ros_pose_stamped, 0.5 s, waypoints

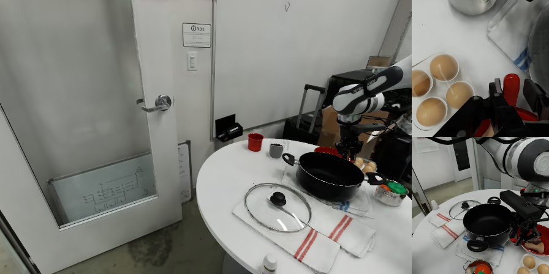R 571 -281 86, -36 17 -92, 44 90 -1, 30. Camera 345 714 602, 71 -53 -46, -59 -81 1
pose: {position: {x: 0.5713, y: -0.2806, z: 0.0861}, orientation: {x: -0.220, y: -0.955, z: -0.041, w: 0.196}}
gripper: {position: 0.0297}

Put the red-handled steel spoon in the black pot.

pose: {position: {x: 0.5709, y: -0.2808, z: 0.0772}, orientation: {x: -0.211, y: -0.959, z: -0.042, w: 0.184}}
gripper: {position: 0.0304}
